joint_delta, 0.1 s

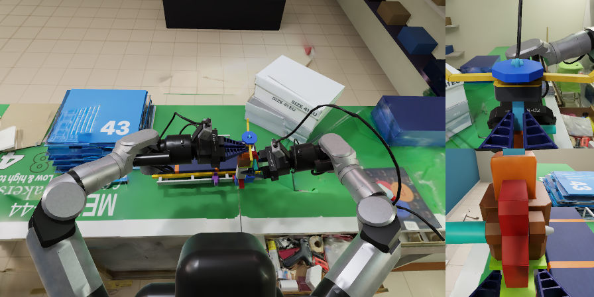R joints 83 -148 -81 -65 -11 -78 -15, 448 -115 193, -3 98 -20, 100 4 3, 32. L joints 60 162 69 -84 51 -47 29, 444 -110 311, 4 -100 3, -100 -4 -2, 11. Camera -5 -1 922, 59 -6 -81, -4 -100 4

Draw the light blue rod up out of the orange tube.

R500500500499500500500468 L457493493513491497452489
